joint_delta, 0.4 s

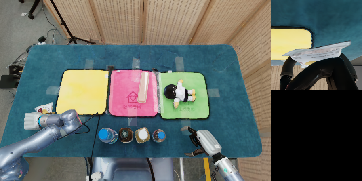R joints 18 -65 -11 -103 -89 71 15, 247 -248 127, -9 90 -42, 99 10 0, 92, tips -36 80 127, -42 157 133, -48 85 91, -60 85 75, -70 83 58. L joints -48 -99 -48 -66 -22 107 29, 376 455 84, 70 6 -71, -7 100 2, 78, tips 35 79 128, 52 146 136, 49 82 87, 57 80 67, 73 82 57. Camera 234 -23 856, 34 1 -94, 1 -100 0

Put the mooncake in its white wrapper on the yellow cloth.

R500500500500500500500506t500501499i500499500 L457509566471576367570488t500500500i500500500
